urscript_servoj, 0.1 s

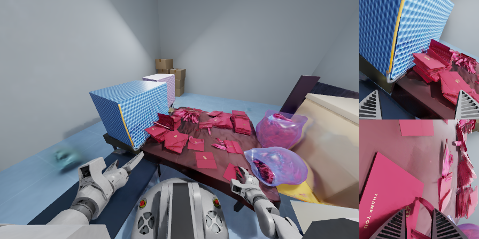R joints -119 -40 -9 -128 -51 -45 2, 249 -383 35, 83 -25 -49, 47 -15 87, 41. L joints 142 -16 -10 -167 -18 32 -11, 204 253 234, 92 -2 -39, 12 -94 32, 119. Base. Camera -115 25 661, 85 -3 -53, -2 -100 2
servoj([-2.0746, -0.7046, -0.1637, -2.2409, -0.8884, -0.7876, 0.0262]) # right
rq_move(168) # right
servoj([2.4710, -0.2873, -0.1679, -2.9079, -0.3143, 0.5537, -0.1857]) # left
rq_move(2) # left
set_base([0.000, 0.000, 0.0000])

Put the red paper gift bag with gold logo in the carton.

servoj([-2.1047, -0.6868, -0.2055, -2.2681, -0.9299, -0.8182, 0.0057]) # right
rq_move(165) # right
set_base([0.000, 0.000, -0.0004])
